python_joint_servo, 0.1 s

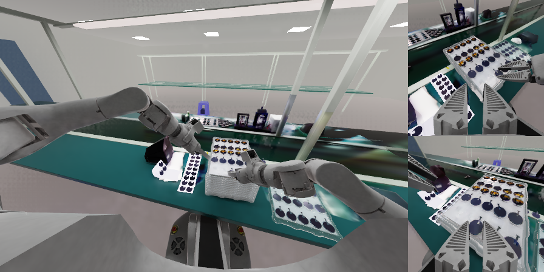R joints -94 -53 -6 -147 90 -56 -51, 208 -128 175, 68 26 -69, 36 -93 0, 39. L joints 11 63 71 -128 -108 59 26, 245 23 260, 38 -47 -80, -77 -63 0, 47. Base. Camera -236 24 658, 86 1 -51, 1 -100 0
right.servo_j([-1.637, -0.924, -0.107, -2.559, 1.575, -0.977, -0.895])
right.gripper.move(0.039)
left.servo_j([0.186, 1.091, 1.236, -2.237, -1.885, 1.022, 0.462])
left.gripper.move(0.047)
base.move(0.000, 0.000, 0.000)

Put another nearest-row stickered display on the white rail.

right.servo_j([-1.618, -0.941, -0.113, -2.556, 1.615, -0.970, -0.911])
right.gripper.move(0.025)
